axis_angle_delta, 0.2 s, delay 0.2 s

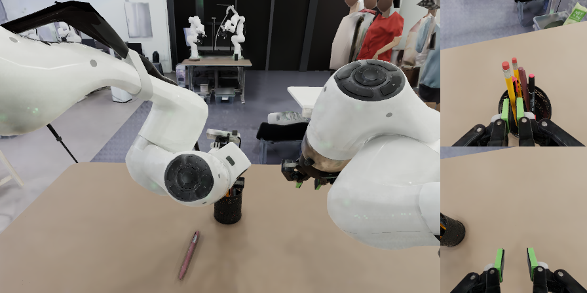R 471 -208 191, 56 -10 -82, -17 -99 1, 31. L 562 -10 128, 80 -14 -59, -16 -99 2, 6. Camera -8 -7 535, 89 1 -47, 1 -100 1

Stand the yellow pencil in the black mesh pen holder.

right position: -0.5 -1.0 0.5; rotation: 0.04 0.78 -0.63 0.9; gripper: 3.1
left position: -0.1 0.0 0.0; gripper: 3.1
